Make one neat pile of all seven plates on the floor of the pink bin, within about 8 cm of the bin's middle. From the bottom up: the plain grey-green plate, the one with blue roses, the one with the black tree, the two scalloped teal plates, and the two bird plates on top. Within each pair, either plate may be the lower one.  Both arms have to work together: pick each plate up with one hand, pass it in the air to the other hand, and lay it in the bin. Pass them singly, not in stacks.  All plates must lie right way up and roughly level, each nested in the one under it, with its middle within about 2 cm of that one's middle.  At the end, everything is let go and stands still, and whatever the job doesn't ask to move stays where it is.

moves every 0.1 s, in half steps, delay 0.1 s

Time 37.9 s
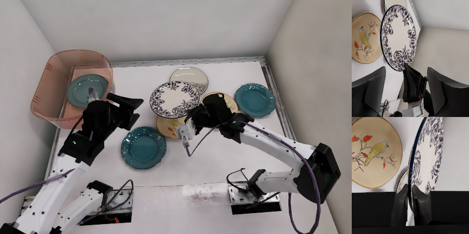C561 R512688357427558537462422549005 L467663350529545585531412535063

R481416509530492522497
R479426510527494520497
R477444512521496516497
R479464510513496513497
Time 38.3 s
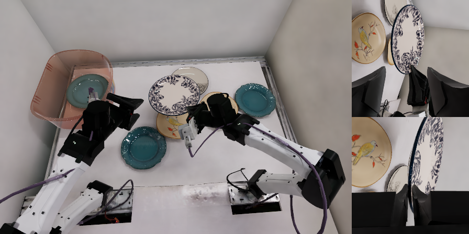C561 R511680358423550540466415540005 L467663350529545585531412535063

R483478509507498509497
R487484507506500506497
R492490505
R496496504
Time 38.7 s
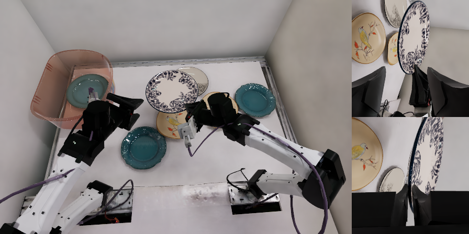C561 R509677358421546541468412536005 L467663350529545585531412535063

R500502504
R502504504
R502506504
R502504504
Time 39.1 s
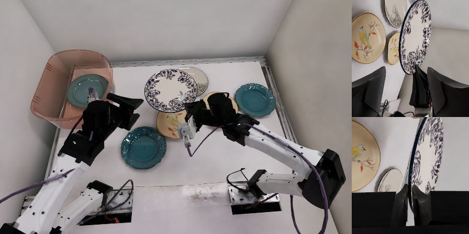C561 R509677358421545541469412536005 L467663350529545585531412535063

R502504504
hold
hold
hold
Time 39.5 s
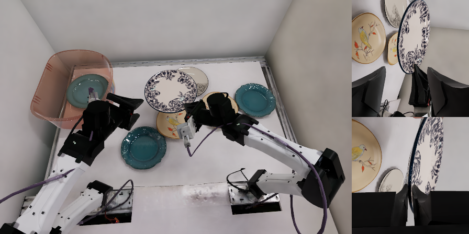C561 R509677358421546541468413537005 L467663350529545585531412535063

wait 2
L506506504
L513514509
L530530522
L543546535
L547554548500496498500
L546556556500492496500
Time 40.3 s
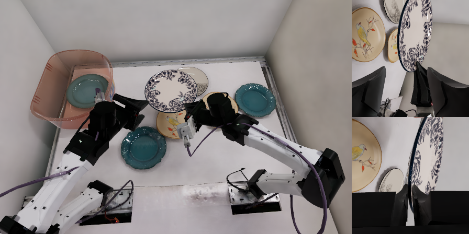C561 R509678358421546541468413537004 L474669352533546582534413535063

L536544557504490494500
L528530552508490495500
L521514546511490493500
L515510539510490495500
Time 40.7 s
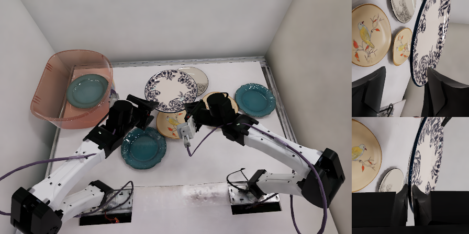C561 R509678358421546541468413537004 L480679358532548581534414538063

L506504529508492495460
L500498520506492496460
L495494514504492496460
L493496512504492498475
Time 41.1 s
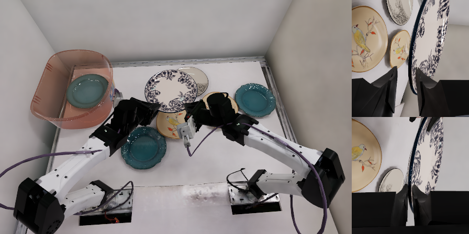C561 R509677358421546541468412537004 L481679361532546583533413536021

L493500510502494498479
L491504507500494500491
L492508505500494502495
L492510505500494502495
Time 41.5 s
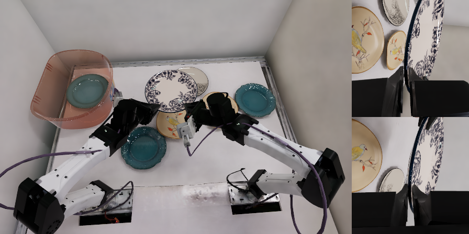C561 R509678358421546541468413537004 L482678361533544584531411535005

L492508505500496502495
R500498498500498500540 L492508503
R500498500500498500540 L490508503498496504495
R500500498500498500540 L494506500
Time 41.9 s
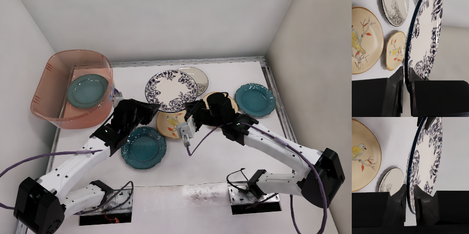C561 R509675359421544542470412536042 L481680362531546584530412537005

R503514492496498498509 L498492500
R503514492496498498505 L502488500
R503516492 L502486500
R503516492 L504486500
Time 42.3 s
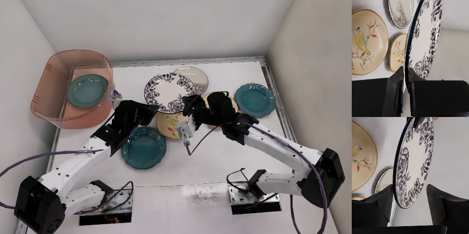C561 R508675359421544542469411535051 L480681361529547583531413538005

R503514492 L504486500
R513510481 L488484505504498500495
R524506470 L471484510504494500495
R543504459488504501500 L422478526504482498495
R561506456482508505500 L381472539506472498495
R565546491457522511500 L350454553511462493495
R564600529429532513500 L347432559519462487495
